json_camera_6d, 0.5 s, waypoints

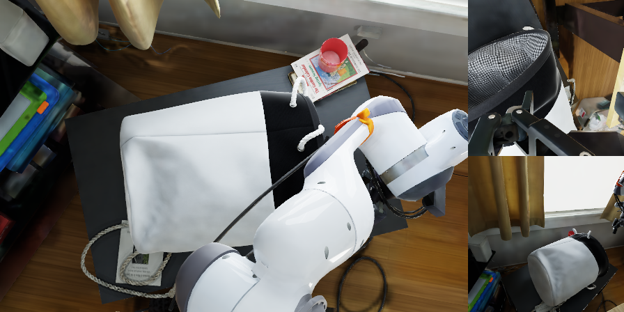R 260 100 1237, -35 44 83, -21 82 -52, 88. Camera 1683, 0 -16 -99
{"arm": {"position": [0.260, 0.100, 1.237], "rotation": [0.911, 0.362, 0.198, -0.214, 0.824, -0.525], "gripper": 0.088}}

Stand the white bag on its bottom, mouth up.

{"arm": {"position": [0.262, 0.135, 1.387], "rotation": [0.729, 0.534, 0.429, 0.055, 0.578, -0.814], "gripper": 0.088}}
